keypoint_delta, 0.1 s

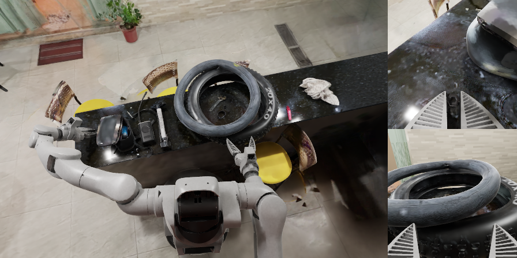R 238 1083 493, -7 39 92, 100 0 8, 118. L -612 1211 604, 34 83 45, 80 0 -60, 20. Camera 1231, 0 89 46, 100 1 0

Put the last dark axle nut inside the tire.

R500500500496500500504500500 L501485504494501500501501494
